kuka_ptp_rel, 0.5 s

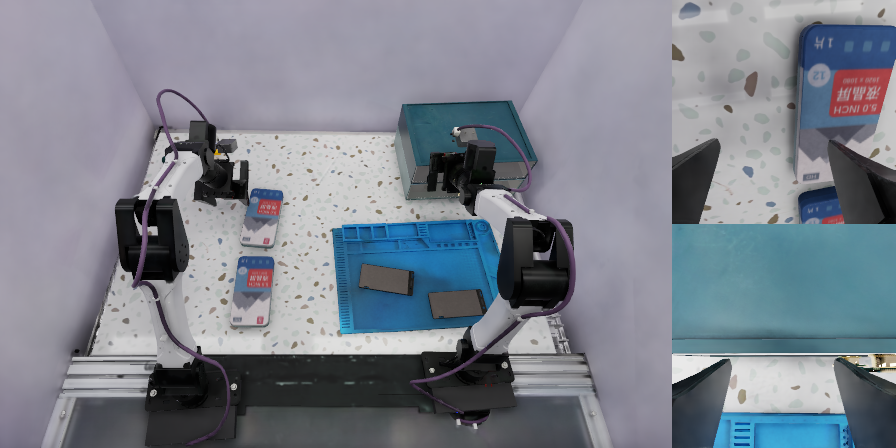R joints -5 99 60 5 -5 -3, 471 -335 125, 83 1 -55, 1 -100 0, 85. L joints -4 124 101 -47 9 2, 466 244 73, 33 -19 -92, -16 -98 15, 86. Camera -158 30 957, 51 -6 -86, -8 -100 2

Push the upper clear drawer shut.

R: PTP_REL {A1 0.06, A2 0.05, A3 -0.38, A4 0.42, A5 0.09, A6 -0.01}
R: GRIP(85.7)
